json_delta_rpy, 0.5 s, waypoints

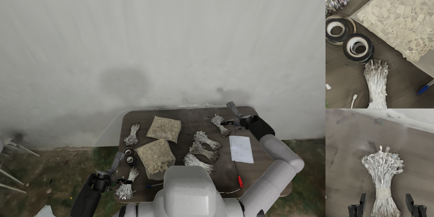R 619 -386 118, 55 16 -82, 28 -96 0, 65. L 237 331 101, 27 -25 -93, -37 -92 14, 70. Camera -91 80 1185, 63 0 -78, -3 -100 -3

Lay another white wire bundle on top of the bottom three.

{"right": {"position": {"x": -0.2, "y": -0.1, "z": -0.2}}, "left": {"position": {"x": 15.2, "y": -10.7, "z": -75.2}, "rotation": {"roll": 0.3, "pitch": 0.1, "yaw": -2.6}}}
